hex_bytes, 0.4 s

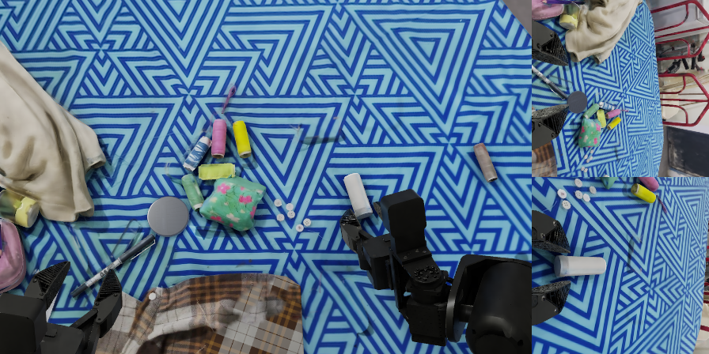R 149 1082 334, -20 69 70, 96 0 27, 36. L -221 913 203, 14 57 81, 99 0 -17, 50. Camera 1098, 0 94 34, 100 0 0

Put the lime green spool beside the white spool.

80080080080080080096E7FD7F37F680080080074C
